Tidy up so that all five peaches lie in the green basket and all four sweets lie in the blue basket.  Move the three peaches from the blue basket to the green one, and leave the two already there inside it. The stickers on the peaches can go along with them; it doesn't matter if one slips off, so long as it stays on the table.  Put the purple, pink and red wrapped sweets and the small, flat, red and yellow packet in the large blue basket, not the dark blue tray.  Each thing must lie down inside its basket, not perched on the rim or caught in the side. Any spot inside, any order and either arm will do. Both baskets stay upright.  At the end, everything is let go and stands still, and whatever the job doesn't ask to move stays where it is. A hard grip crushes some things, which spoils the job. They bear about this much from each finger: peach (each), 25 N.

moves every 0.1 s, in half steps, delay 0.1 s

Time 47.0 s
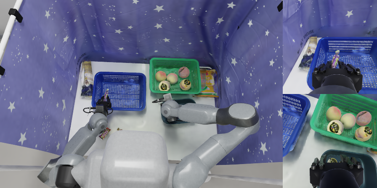C570 R543831355507591540596483523049e605708297 L444827369494566575600503505025e391792246

L560588577482480503500
L548590567481482505500e587514603
L532578547485486507500e547498587
L521562537491492506500
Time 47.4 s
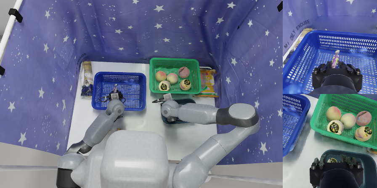C570 R543831355507591540596483523049e605708297 L455843382483574566598506518025e410798263

L514550520494496503500
L508540513
L503528508e473484533
L501518504e464480537
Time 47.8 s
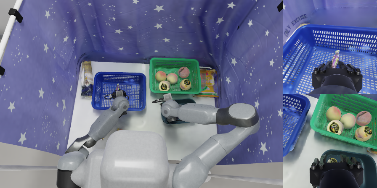C570 R543831355507591540596483523049e605708297 L458851384482575563598507519025e413798269

L493506507503502504518
L500504502500500502518
L500502502500500500514e488492514
Le486492515
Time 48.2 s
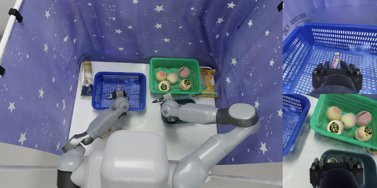C570 R543831355507591540596483523049e605708297 L458853384482575564598508519040e408795273

L497498505
hold
hold
hold
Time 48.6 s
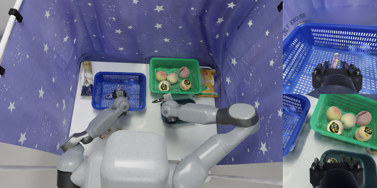C570 R543831355507591540596483523049e605708297 L458852385482575564598508519042e406795274

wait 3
L500486486
L499472472
L498444443504508497500
L490422420507516495500e411478456
L483408403509524494500e379458448
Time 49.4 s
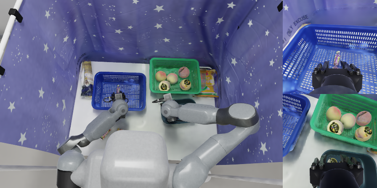C570 R543831355507591540596483523049e605708297 L456846377484574565598508516042e400793270

L485404401511530494500
L483416389509532494514
L476428382508534497514
L471454375506534497510e364366438
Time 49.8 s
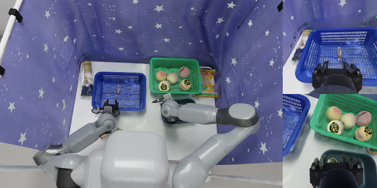C570 R543831355507591540596483523049e605708297 L449828353501570571600504494053e372776256

L466480370504534497500e373338445
L465520368496536501500
L464546370492534501500
L460560375490532502500
